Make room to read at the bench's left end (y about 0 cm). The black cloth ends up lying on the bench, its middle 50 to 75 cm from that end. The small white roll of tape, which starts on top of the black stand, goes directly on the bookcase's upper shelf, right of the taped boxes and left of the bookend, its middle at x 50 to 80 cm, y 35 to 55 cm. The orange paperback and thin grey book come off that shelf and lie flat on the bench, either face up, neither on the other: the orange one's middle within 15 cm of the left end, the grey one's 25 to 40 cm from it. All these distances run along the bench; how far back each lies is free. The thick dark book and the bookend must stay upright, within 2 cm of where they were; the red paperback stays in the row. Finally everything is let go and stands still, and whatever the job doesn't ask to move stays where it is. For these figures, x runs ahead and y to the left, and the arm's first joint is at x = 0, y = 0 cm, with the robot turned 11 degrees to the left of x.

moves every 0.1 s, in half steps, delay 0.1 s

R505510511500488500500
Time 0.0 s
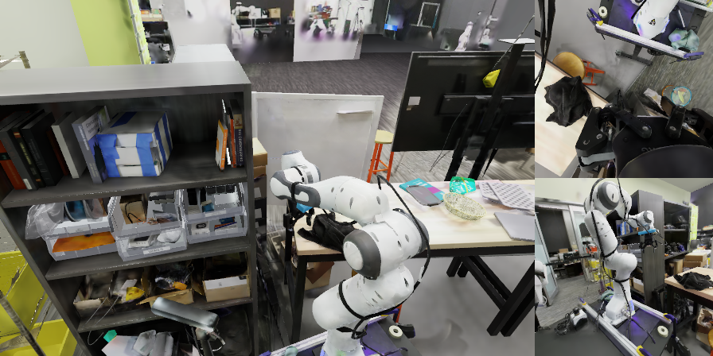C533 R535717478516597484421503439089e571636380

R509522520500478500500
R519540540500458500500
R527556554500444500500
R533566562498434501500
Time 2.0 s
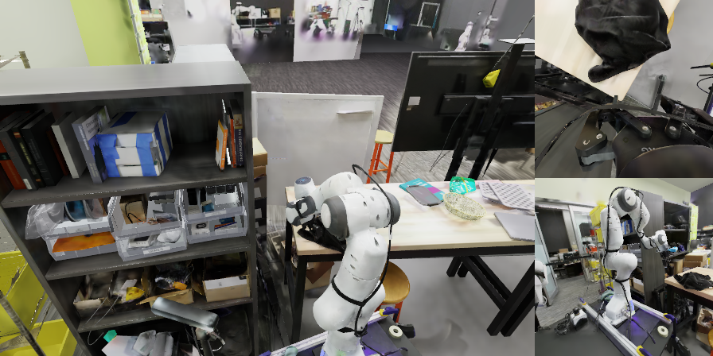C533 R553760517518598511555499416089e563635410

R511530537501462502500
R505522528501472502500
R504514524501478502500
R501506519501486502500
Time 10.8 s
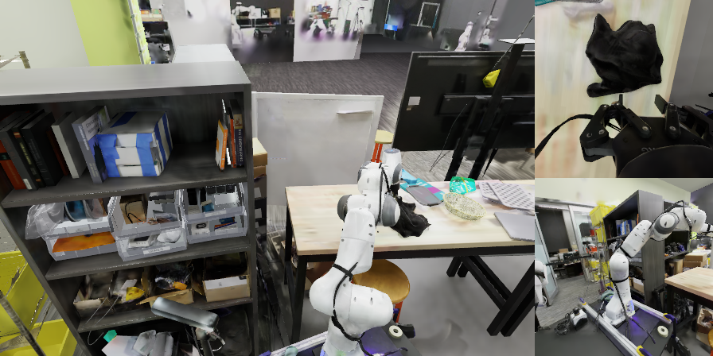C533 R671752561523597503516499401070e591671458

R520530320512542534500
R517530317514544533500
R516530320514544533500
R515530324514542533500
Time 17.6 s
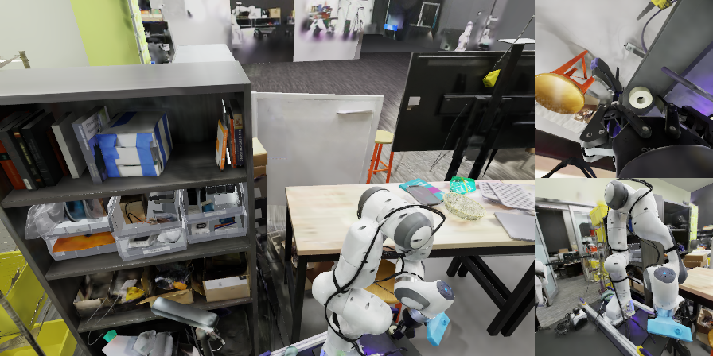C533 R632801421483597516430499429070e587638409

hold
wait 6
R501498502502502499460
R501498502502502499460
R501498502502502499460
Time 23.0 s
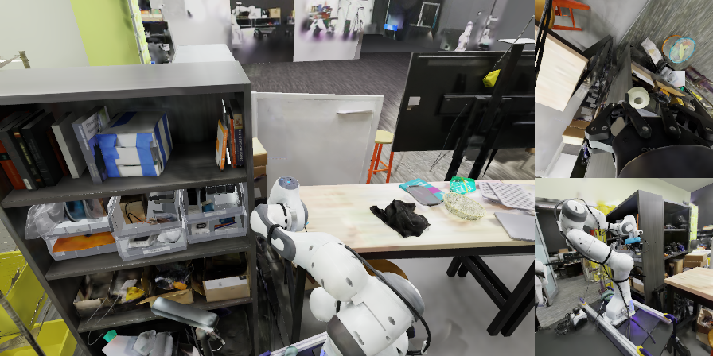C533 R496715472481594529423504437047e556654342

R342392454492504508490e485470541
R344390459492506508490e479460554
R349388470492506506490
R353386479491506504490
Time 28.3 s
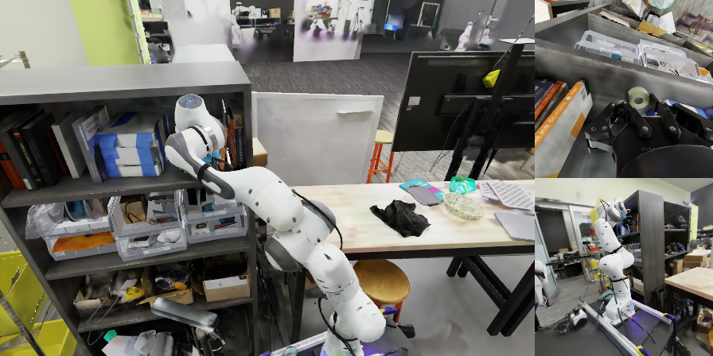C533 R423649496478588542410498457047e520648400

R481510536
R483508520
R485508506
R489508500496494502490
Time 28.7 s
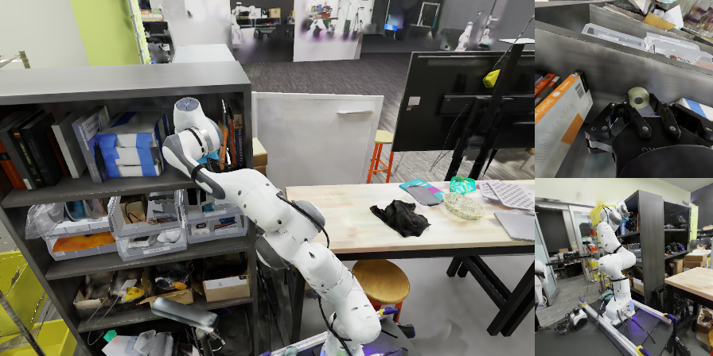C533 R422654503482588544409502459047e515652405

R490500496497492503490
R492494497496492506490
R491488495496492506490
R492488490496492506490
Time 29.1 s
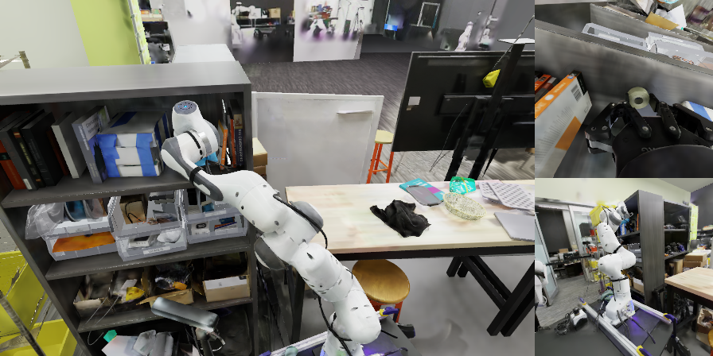C533 R421656504483588544409503459047e514653405

R494488490496492506490
R494488490496492506490
R494488492496494506490
R499488492497496503490
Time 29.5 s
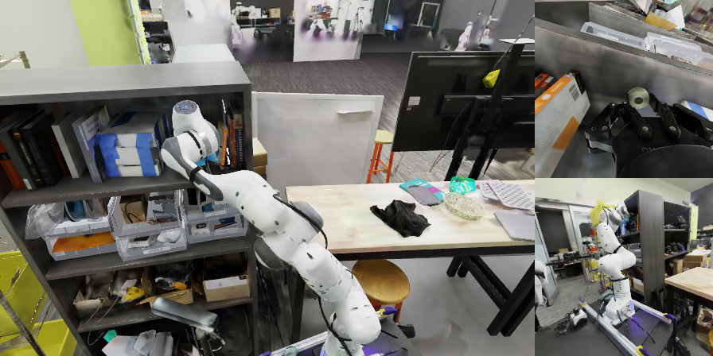C533 R420656503481588543410501457047e514653405

R502488495
R500492496
R500496496
R498500496
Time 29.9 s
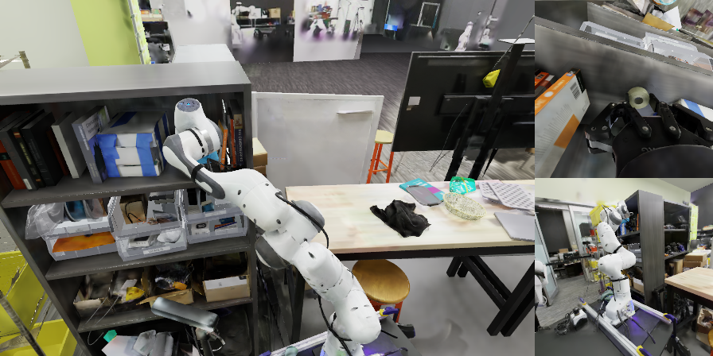C533 R421655503479588542410500456047e515652405

hold
hold
hold
hold
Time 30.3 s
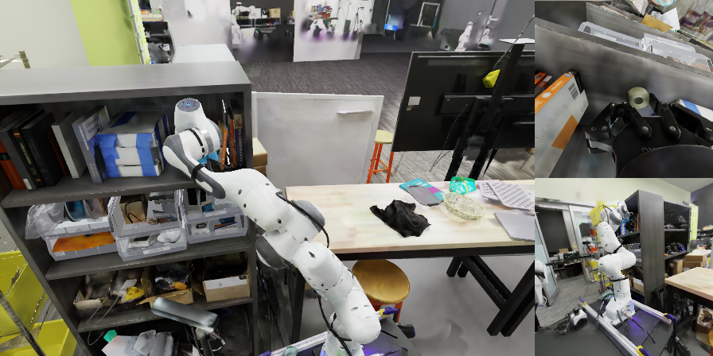C533 R420655503479588542410499456047e515652405

hold
hold
hold
hold
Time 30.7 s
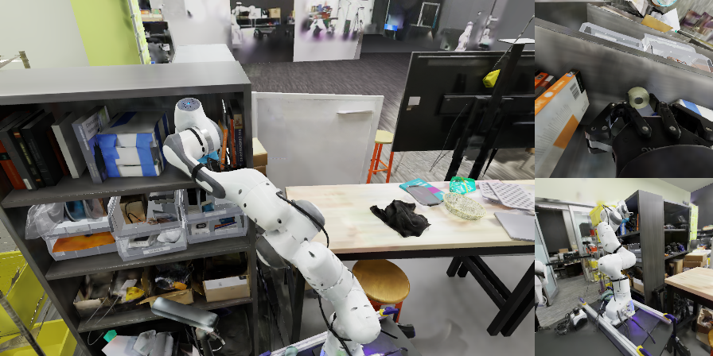C533 R421655503479589541410499456047e515652406

hold
hold
R499502503502500499518
R499502503502500499518
R499500503502500499518
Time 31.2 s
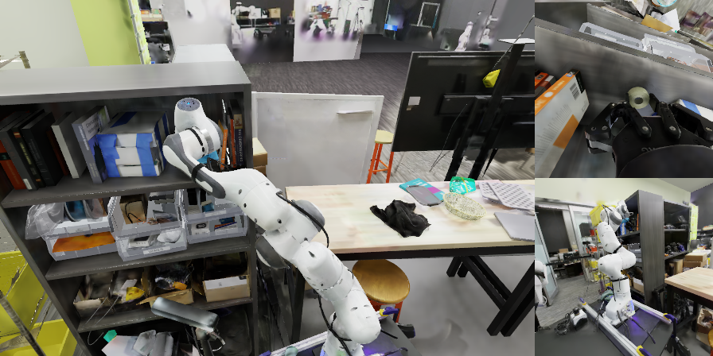C533 R421655502479589541410499456050e515652406

R501500502500500500514
hold
hold
hold
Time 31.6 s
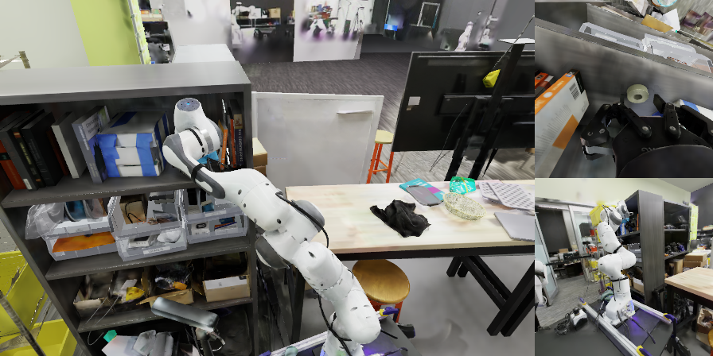C533 R421655503479589542410500456066e515652406

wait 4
R502478495
R505454487
R514438472503502501500
R522430460503502503500
R530436442508504508500
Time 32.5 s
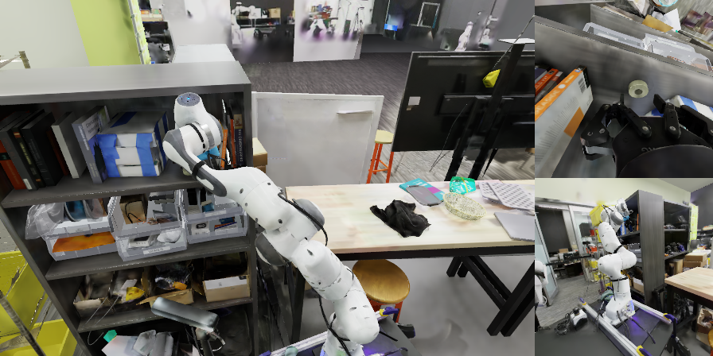C533 R422649501480588543410501456066e516652407

R540456440508506508500
R550466427506508510500
R549494432500506511500
R554512436498504512500
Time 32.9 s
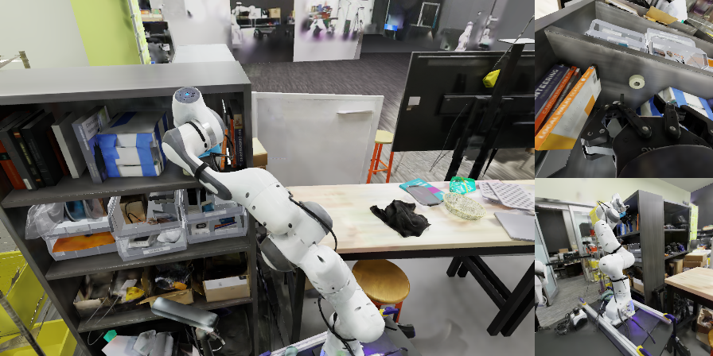C533 R427636493480583552409504459066e521648398

R552526452498504512500
R565524449504506514500e583478378
R552530463502506510500e558490400
R570528486514514514500
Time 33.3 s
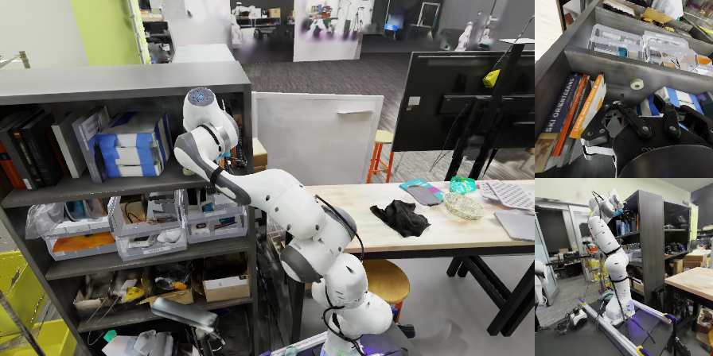C533 R435632484475580555409499459066e533642384

R586524507525518518500
R594530539529522518500
R602536557531522517500
R592544565527520513500
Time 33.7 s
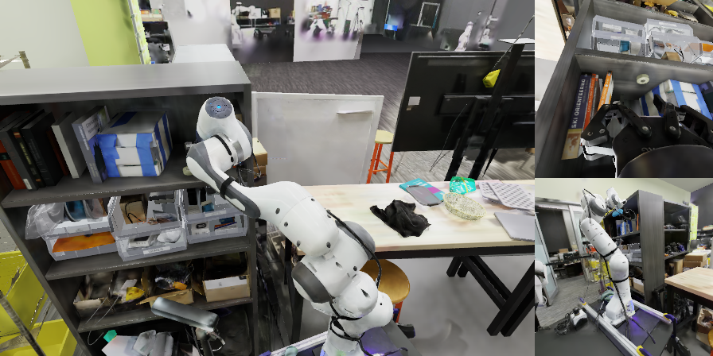C533 R443629485470570565407494464066e539643370

R582552566522518510500
R566554555516512506500
R555552542511508506500
R539550525505506502500
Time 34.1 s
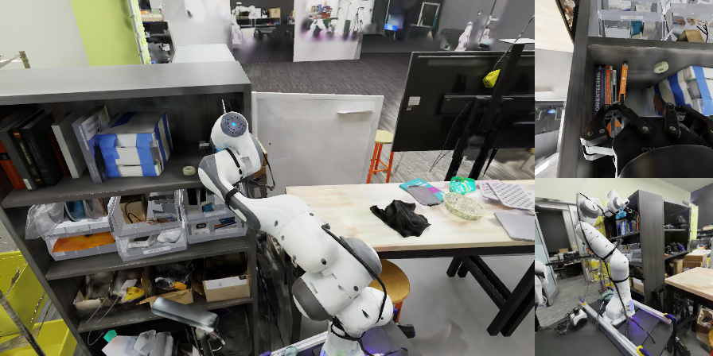C533 R452629494471558576405492471066e539646361

R529548512
R519546505
R516544502
R515544505
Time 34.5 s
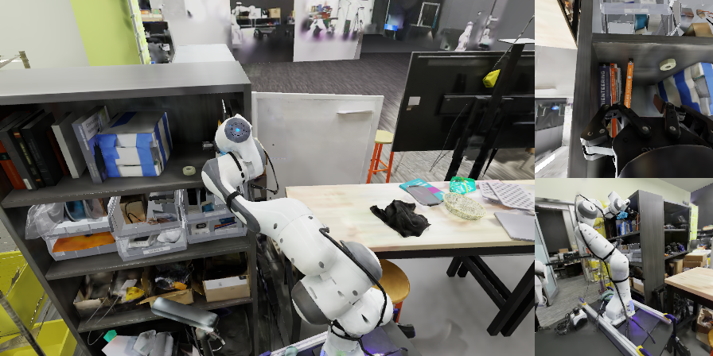C533 R455629495472555578404492472066e538647359

R515546505
R515542505
R512534504
R509522501
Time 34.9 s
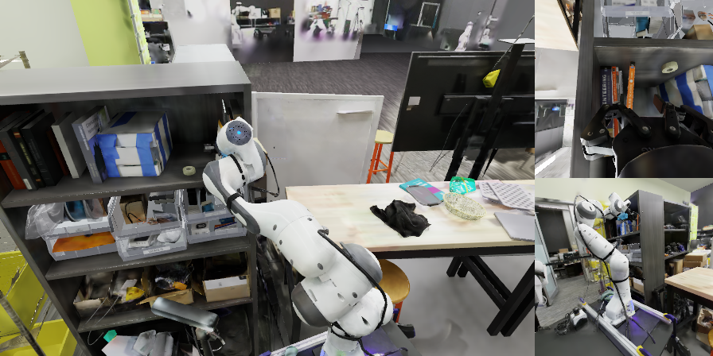C533 R456633496473557578404491473066e538648358

R504510498
hold
R497498497
R496498500
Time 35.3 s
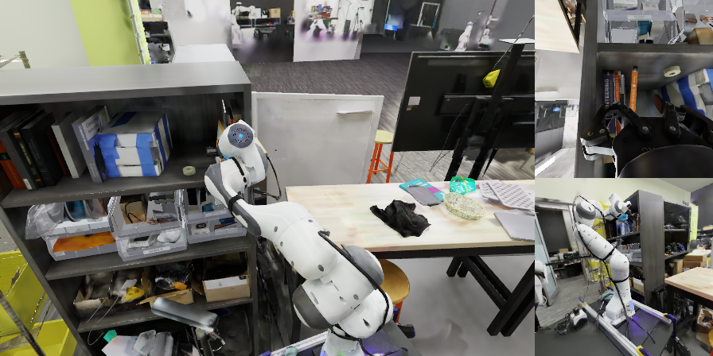C533 R457635496473557578404492473066e539648357

R496498502
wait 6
R495508509498500501473
R494520518500502500473
R493530525500502500474
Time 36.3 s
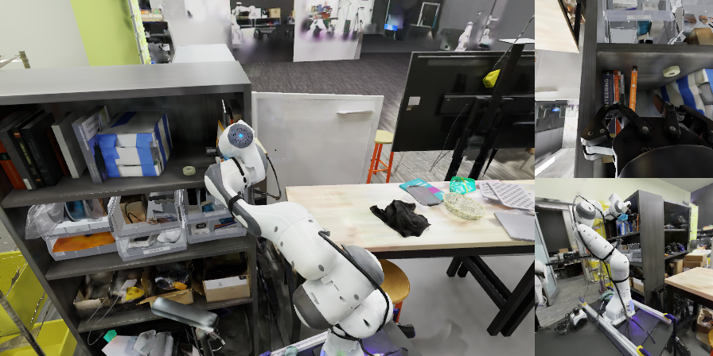C533 R457635496473557578404492473049e539648357

R492538534500504500490
R491538536
R489534537
R489530537
